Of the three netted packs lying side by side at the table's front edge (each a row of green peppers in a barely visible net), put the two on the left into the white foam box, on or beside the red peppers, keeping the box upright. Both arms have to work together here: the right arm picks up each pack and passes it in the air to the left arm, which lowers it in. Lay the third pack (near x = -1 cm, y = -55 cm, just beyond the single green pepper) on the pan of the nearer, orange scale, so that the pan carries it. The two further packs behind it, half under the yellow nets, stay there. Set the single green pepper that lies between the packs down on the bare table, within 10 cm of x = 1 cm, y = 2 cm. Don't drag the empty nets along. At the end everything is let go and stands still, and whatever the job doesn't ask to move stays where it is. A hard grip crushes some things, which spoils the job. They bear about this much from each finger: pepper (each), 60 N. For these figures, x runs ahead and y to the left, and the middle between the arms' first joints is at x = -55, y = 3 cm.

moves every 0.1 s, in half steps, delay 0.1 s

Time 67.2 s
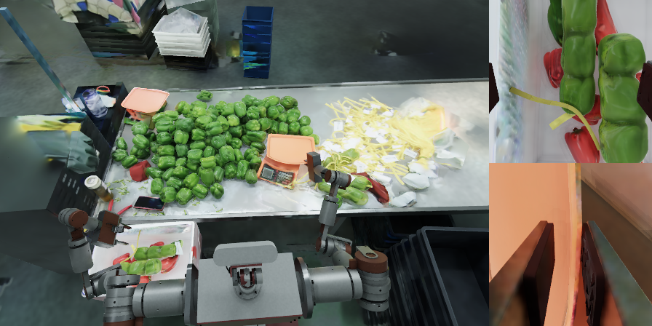C555 R583815468486566573513575435013e587811345 L352814359544590504508501400072e336799299

R479500482500510500490
R479502484500512500490
R479500484500512500490
R479500486500510500490
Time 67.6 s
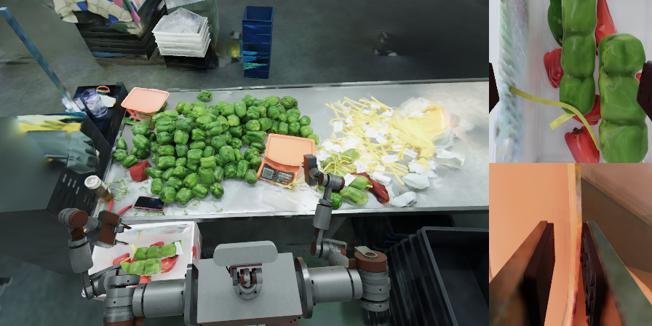C555 R579815465492566574508575434013e581813342 L352814359544590504508501400072e336799299

R477502488500510500490
R486500493500506500490
R486500493500506502490e500502498
R484500493500508500490e498502496
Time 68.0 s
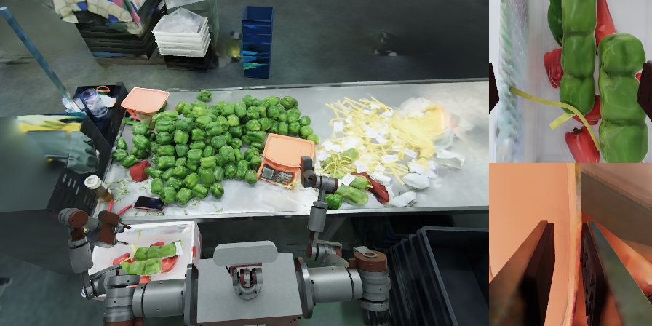C555 R575815462497566575503575434013e576813339 L352814359544590504508501400072e336799299

R486500493500506498490
R486500493500506500490
R486500493500506500490
R486500495500506500490e504502500
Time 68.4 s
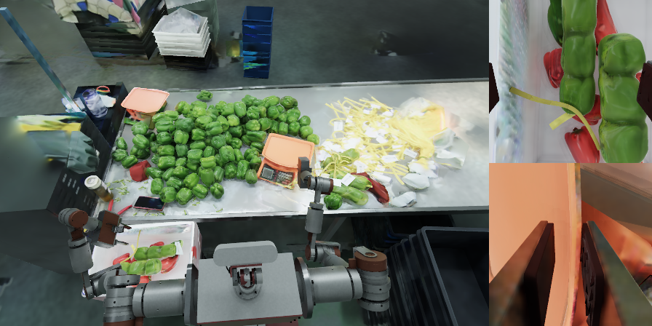C555 R572816461501566575500575434013e575813338 L352814359544590504508501400072e336799299

R488500495500506502490e512502503
R492500495498504500490
R492500495498504500490
R492500497500504500490
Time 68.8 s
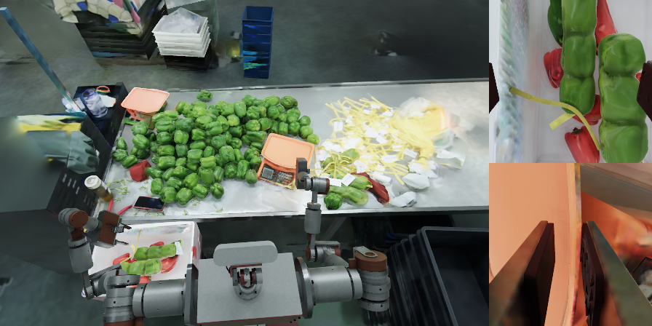C555 R570816460503567574497574433013e575814338 L352814359544590504508501400072e336799299

R492500497500504500490e510502501
R492500497e514504503
R496500498500504500490
R496500498
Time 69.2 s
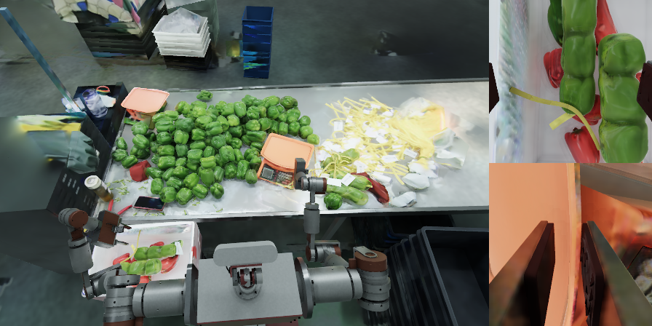C555 R568816459505567574495574433013e575814338 L352814359544590504508501400072e336799299

R496500498
R496502500498502498490e516500507
R496502500e517500511
R498502500
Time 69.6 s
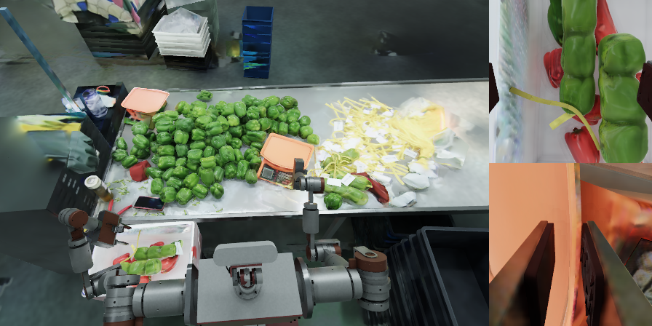C555 R567816459507567574494574433013e576814339 L352814359544590504508501400072e336799299

R498502500498502498490
R496502500
R496502498496500500490
R496502498496500498490e509496513
